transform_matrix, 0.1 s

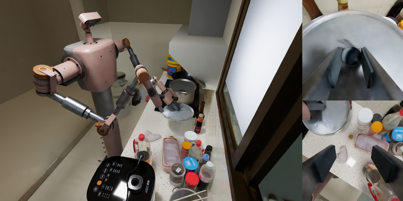R 521 -105 351, 32 24 -92, 59 -81 0, 54. L 600 135 197, 70 -15 -70, -16 -99 4, 27. Camera 718 -812 907, -28 78 -56, 94 34 0
right matrix: 0.739 0.591 0.323 0.521 0.540 -0.806 0.241 -0.105 0.403 -0.003 -0.915 0.351; gripper: 0.054
left matrix: 0.694 -0.165 0.701 0.600 -0.085 -0.985 -0.147 0.135 0.715 0.042 -0.698 0.197; gripper: 0.027

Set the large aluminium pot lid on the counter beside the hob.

right matrix: 0.739 0.591 0.324 0.521 0.540 -0.807 0.240 -0.105 0.403 -0.002 -0.915 0.351
left matrix: 0.703 -0.129 0.699 0.589 -0.086 -0.992 -0.097 0.142 0.706 0.008 -0.709 0.091; gripper: 0.000
